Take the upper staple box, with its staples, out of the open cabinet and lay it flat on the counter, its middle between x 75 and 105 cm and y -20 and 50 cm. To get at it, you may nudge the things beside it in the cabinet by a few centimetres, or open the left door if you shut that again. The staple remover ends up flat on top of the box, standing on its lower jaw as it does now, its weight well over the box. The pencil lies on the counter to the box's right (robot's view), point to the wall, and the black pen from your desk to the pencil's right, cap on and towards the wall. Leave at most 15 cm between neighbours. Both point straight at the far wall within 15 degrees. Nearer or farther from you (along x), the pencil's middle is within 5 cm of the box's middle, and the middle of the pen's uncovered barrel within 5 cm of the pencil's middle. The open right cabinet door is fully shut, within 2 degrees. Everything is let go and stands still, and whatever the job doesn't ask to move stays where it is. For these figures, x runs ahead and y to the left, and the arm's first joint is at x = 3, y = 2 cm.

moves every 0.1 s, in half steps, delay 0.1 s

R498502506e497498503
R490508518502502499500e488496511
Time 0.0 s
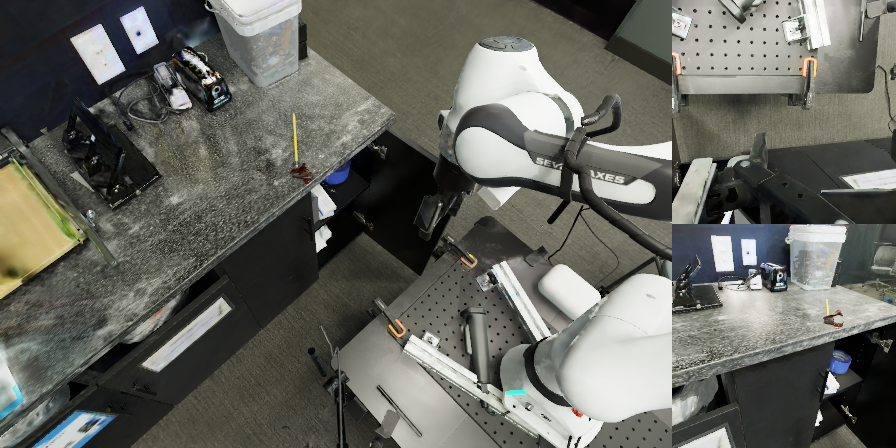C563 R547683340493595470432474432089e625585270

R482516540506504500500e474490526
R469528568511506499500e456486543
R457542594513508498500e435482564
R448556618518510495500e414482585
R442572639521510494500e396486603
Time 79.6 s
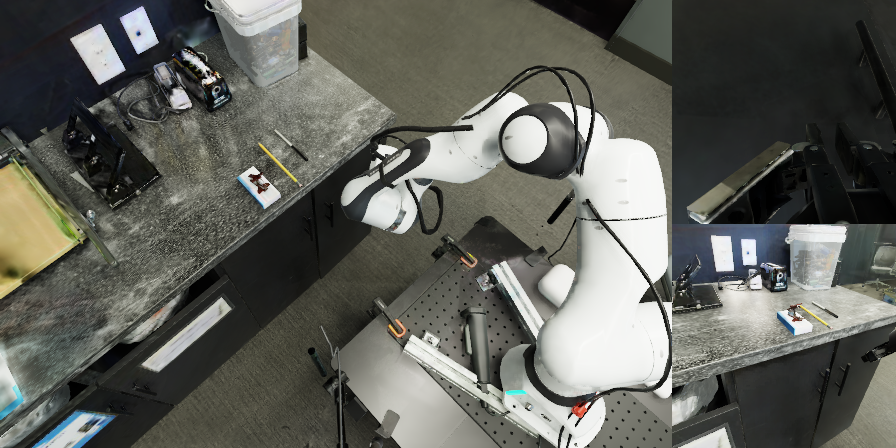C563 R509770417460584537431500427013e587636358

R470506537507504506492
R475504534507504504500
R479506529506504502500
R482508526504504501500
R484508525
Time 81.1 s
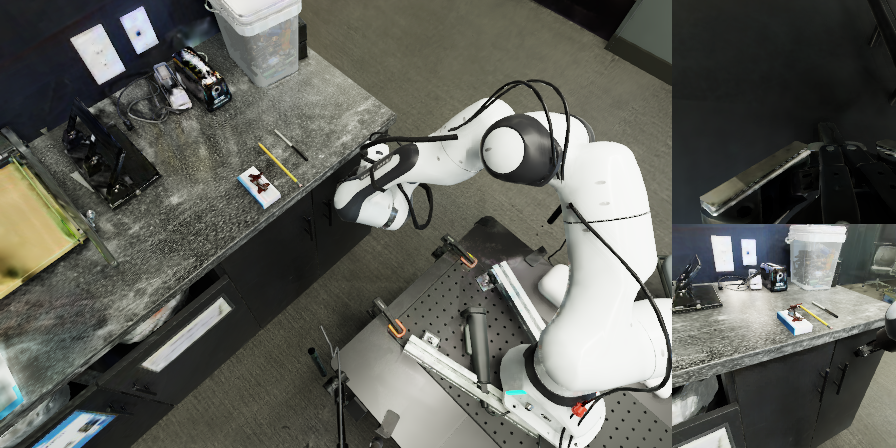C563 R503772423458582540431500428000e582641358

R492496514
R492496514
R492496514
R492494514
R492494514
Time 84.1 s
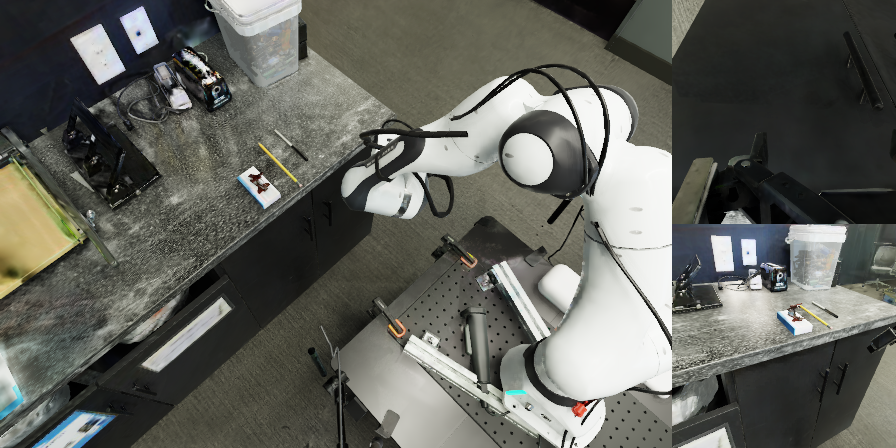C563 R513756413468589532429500430089e578616343

hold
hold
hold
R498502501
R497502503
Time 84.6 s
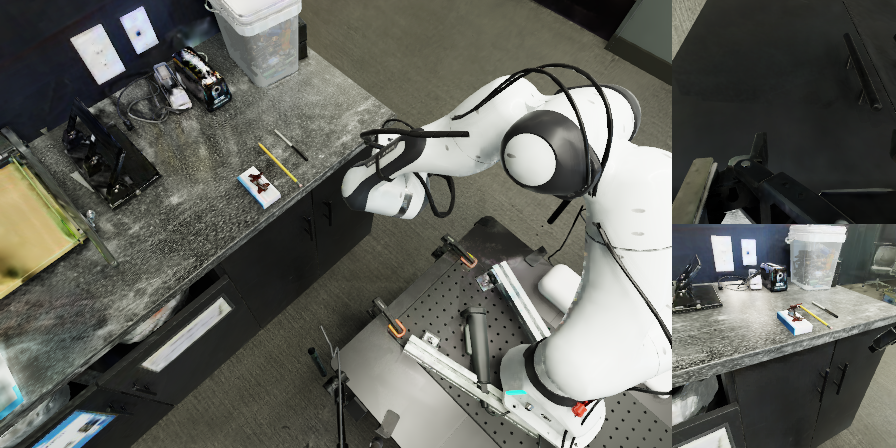C563 R514755412468589532430500429089e578615343

R497502503
R497502503
R497502503
R497502503
R497502503
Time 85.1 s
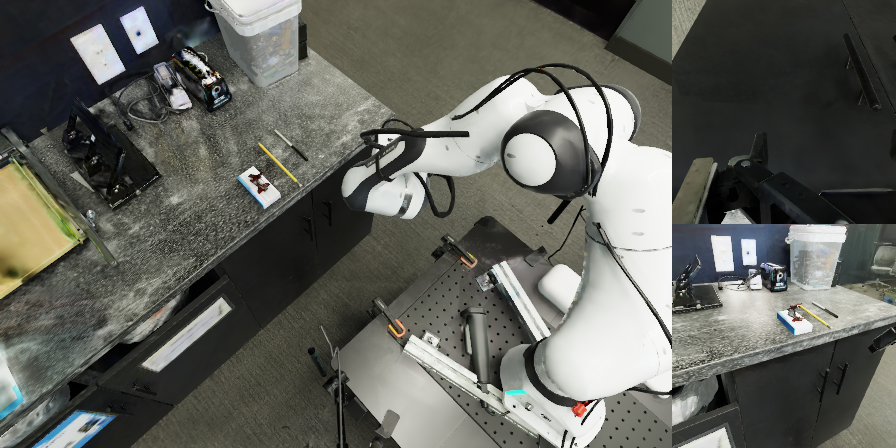C563 R514755412468589532430500429089e578615343

R497502503
R497502503
R499502504
hold
hold
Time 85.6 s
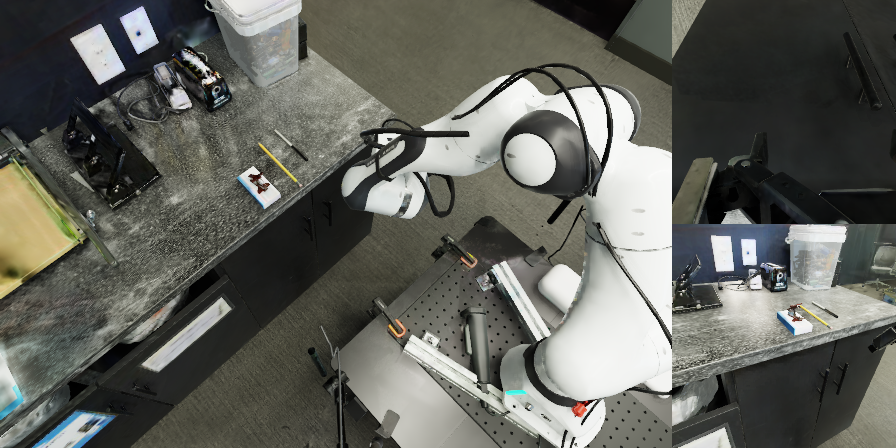C563 R514755413468589532430500429089e578615343

hold
hold
hold
hold
hold
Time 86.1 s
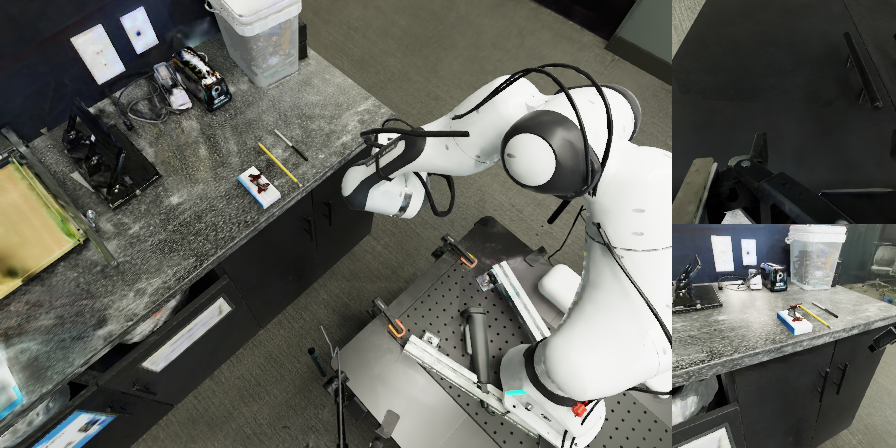C563 R514755413468589532430500429089e578615343

done
